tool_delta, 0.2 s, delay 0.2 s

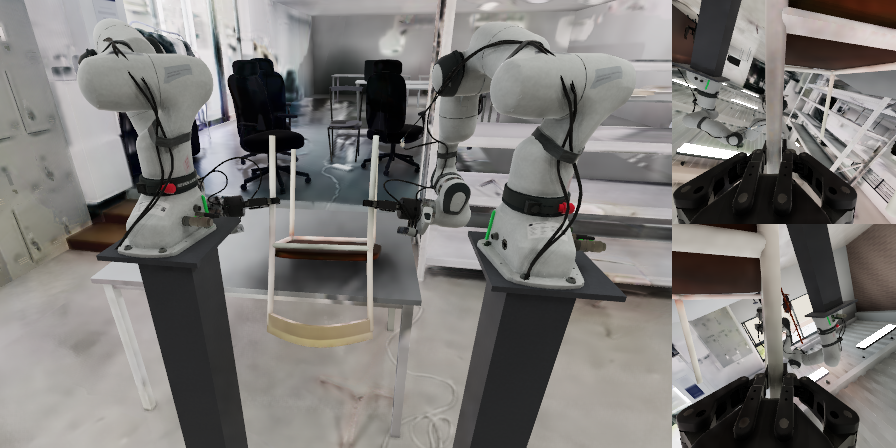R 105 447 1142, -98 -18 -7, 14 -39 -91, 22. L -207 455 1183, 99 -11 12, -6 42 91, 24. Camera 1476, 0 42 91, 100 0 0

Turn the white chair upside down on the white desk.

R525529511495503493478 L518482492500498508476
